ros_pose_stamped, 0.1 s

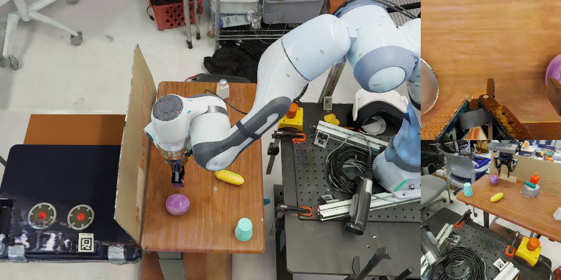R 647 100 85, -3 -4 -100, -7 100 -4, 57. Camera 517 695 1250, 4 -52 -85, -100 -8 0
pose: {position: {x: 0.6466, y: 0.1004, z: 0.0855}, orientation: {x: 0.035, y: -0.999, z: 0.019, w: 0.014}}
gripper: {position: 0.0570}

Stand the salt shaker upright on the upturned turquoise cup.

pose: {position: {x: 0.6250, y: 0.0632, z: 0.0931}, orientation: {x: 0.069, y: -0.998, z: 0.006, w: 0.009}}
gripper: {position: 0.0568}
